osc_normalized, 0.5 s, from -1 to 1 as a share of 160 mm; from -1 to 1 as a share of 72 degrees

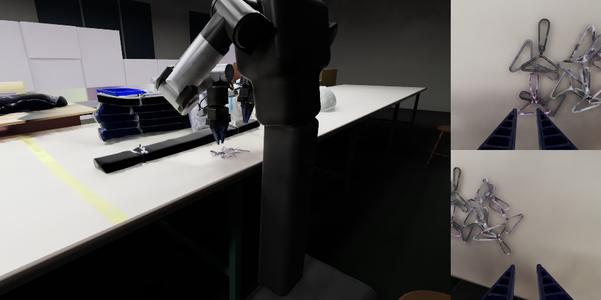R 239 -126 128, 3 22 -97, 20 -96 -21, 23. L 227 56 68, 0 0 -100, 1 -100 0, 22. Camera -503 790 372, 65 -69 -31, -73 -69 -1

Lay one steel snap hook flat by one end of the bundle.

[0.000, 0.000, 0.000, 0.000, 0.000, 0.000, 0.57, -0.019, -0.064, -0.264, -0.003, 0.003, 0.001, 0.57]
